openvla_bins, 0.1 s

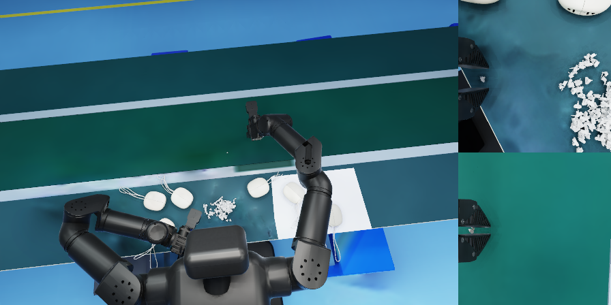R 120 -88 1351, -2 9 100, 99 -15 4, 9. L -150 395 1177, 2 37 93, 93 34 -15, 27. Camera 1270, -2 -37 -93

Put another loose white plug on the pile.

128 128 128 128 128 128 0 128 127 128 128 128 128 67
